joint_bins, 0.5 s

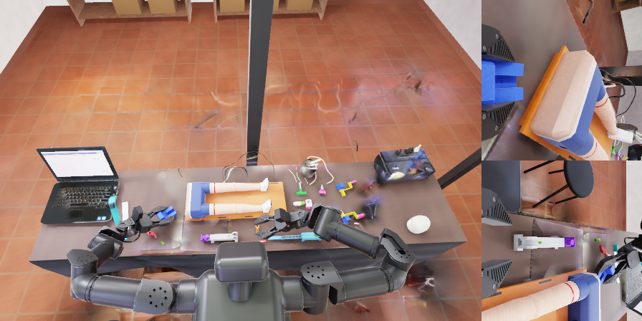R joints -57 -86 76 -138 -51 19 38, 295 -93 136, 0 76 -65, 100 0 0, 46. L joints -97 82 -145 -85 70 -30 -35, 431 353 38, 51 -69 -51, -80 -60 1, 52. Camera -82 -1 1339, 53 -2 -84, -4 -100 0

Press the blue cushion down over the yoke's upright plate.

128 128 128 128 128 128 128 112 120 139 130 125 123 134 120 96
